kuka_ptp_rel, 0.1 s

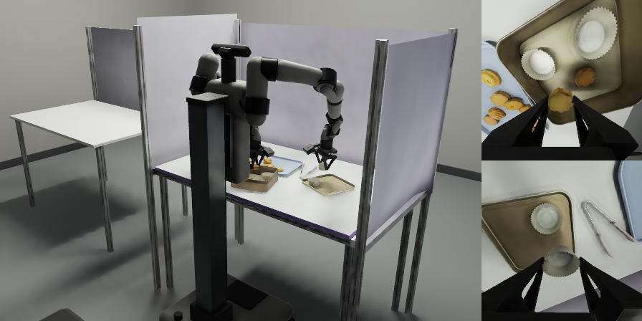R joints -78 44 -104 -78 -22 -24 -33, 449 -224 85, 6 9 -99, 51 85 11, 59. L joints -63 33 -100 -122 33 67 -10, 270 47 68, 0 0 -100, -99 15 0, 41. Torso joints 640. Base. Camera -1313 -1148 819, 73 59 -34, 63 -78 0

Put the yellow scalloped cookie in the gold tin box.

R: PTP_REL {A1 0.98, A2 -0.03, A3 0.25, A4 1.36, A5 0.01, A6 -0.25, A7 0.54}
R: GRIP(57.4)
L: PTP_REL {A1 0.61, A2 -0.23, A3 -0.30, A4 0.61, A5 -0.26, A6 -0.21, A7 0.01}
L: GRIP(38.8)
